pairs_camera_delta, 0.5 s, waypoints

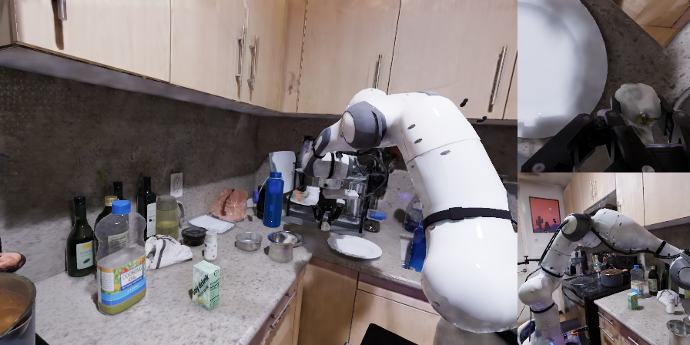R 277 227 1064, -7 98 16, -98 -4 -18, 38. Camera 470, 7 -99 -16

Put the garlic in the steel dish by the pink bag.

position x=-128 y=+4 z=+21 rotation rx=+0.7 ry=-10.7 rz=-1.7 grip=-38
